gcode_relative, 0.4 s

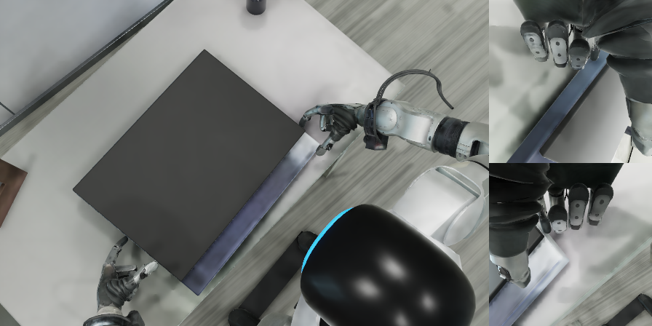R 187 -215 769, 4 82 -57, -80 36 47, 60, tips -15 -68 143, -14 -148 138, 5 -87 91, 15 -92 76, 29 -94 73. L 277 151 806, -8 -99 -6, 72 -2 -70, 86, tips -13 48 141, -14 163 132, 11 88 87, 20 92 76, 34 96 72. Camera 108 90 1763, 15 -18 -97, -77 -64 0

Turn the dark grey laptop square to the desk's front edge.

T1 G91 G1 X-7.4 Y0.6 Z-0.4 A-0.2 B-0.1 C1.4 S59.6
T2 G91 G1 X8.4 Y0.3 Z-2.9 A3.5 B1.3 C-0.3 S86.0
